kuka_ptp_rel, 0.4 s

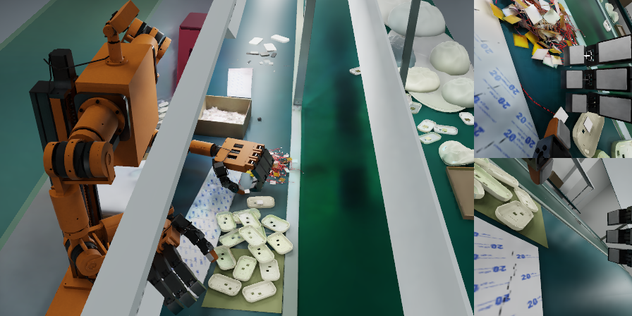R joints 94 -89 -130 -84 -110 117 122, 330 -432 100, 79 -1 -61, 29 89 35, 114, tips -129 -30 147, -226 -162 111, -204 -195 108, -177 -221 95. L joints -58 -110 -65 101 -145 -18 11, 415 65 17, 5 13 -99, 90 43 10, 23, tips -132 67 122, -123 95 120, -94 117 120, -72 142 110. Camera 548 -1558 1271, -9 82 -56, 99 11 0

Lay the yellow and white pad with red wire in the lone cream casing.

L: PTP_REL {A1 -11.28, A2 11.20, A3 5.31, A4 1.78, A5 -1.12, A6 11.14, A7 -11.14}
L: GRIP(22.3)
